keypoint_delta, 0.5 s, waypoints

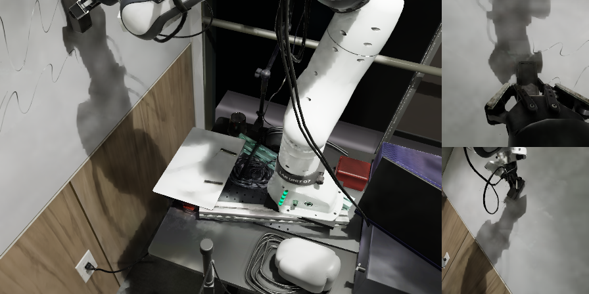R -369 456 905, -76 57 32, -39 0 -92, 49. Camera 947, 0 74 67, 100 0 0

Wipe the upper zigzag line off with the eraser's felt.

R488499504483500463515500537
